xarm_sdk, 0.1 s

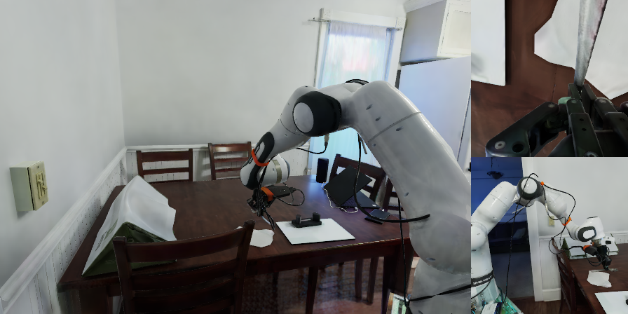R 606 -401 100, 14 -24 -96, 58 80 -11, 9. Camera 90 568 598, 55 -81 -22, -82 -57 2
arm.set_servo_cartesian([605.9, -400.6, 100.4, -173.3, 14.5, 145.8])
arm.set_gripper_position(90)

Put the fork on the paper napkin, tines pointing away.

arm.set_servo_cartesian([615.8, -361.9, 60.4, -176.0, 12.8, 140.5])
arm.set_gripper_position(2)
